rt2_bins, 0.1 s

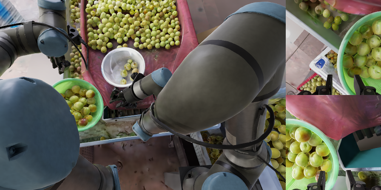R 374 94 157, 0 68 -74, -38 -68 -63, 35. L 501 322 281, -15 31 -94, -70 -70 -13, 36. Camera 79 -21 915, 40 -2 -92, -6 -100 0

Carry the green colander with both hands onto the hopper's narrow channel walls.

0 115 138 122 131 133 117 154 128 130 120 129 130 126 152
